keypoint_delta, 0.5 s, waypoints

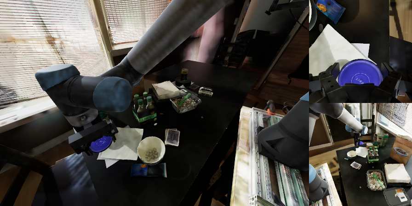R -218 363 219, 0 100 -1, -79 0 -62, 77. Camera 463, -2 59 80, 100 4 0

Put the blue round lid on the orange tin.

R438485615486501489513500510
